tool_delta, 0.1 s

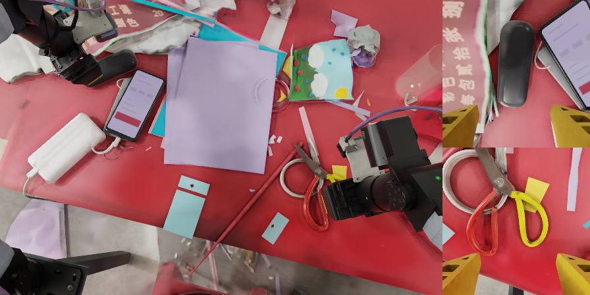R 254 648 76, -2 100 9, 97 0 25, 68. L -264 640 350, 16 98 15, 53 5 -84, 65. Camera 736, 1 97 25, 100 -2 0

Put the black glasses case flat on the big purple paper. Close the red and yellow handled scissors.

R497494516500494499499 L512503513495501507499
